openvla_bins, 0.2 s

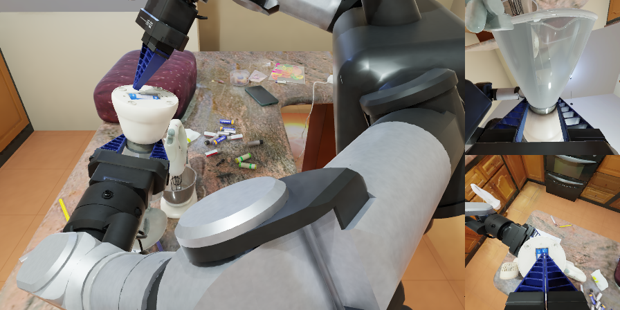R -157 -117 550, -53 81 23, -47 -51 72, 4. L -161 -29 602, 4 -58 81, -98 -17 -8, 54. Camera 588, 0 -81 -59

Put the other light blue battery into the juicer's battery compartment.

127 131 130 128 128 128 6 128 128 128 128 128 128 32
